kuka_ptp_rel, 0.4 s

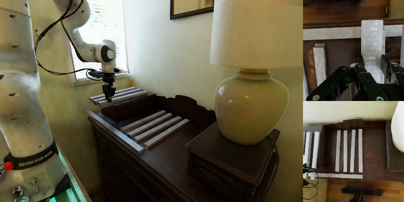R joints -13 7 45 -133 -4 130 37, 402 259 150, -15 -3 -99, 3 100 -4, 32. Camera 5 -563 463, 64 69 -35, 73 -68 -1

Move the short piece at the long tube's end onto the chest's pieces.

PTP_REL {A1 -0.16, A2 -0.13, A3 0.10, A4 -0.01, A5 0.07, A6 -0.14, A7 0.35}
GRIP(0.2)
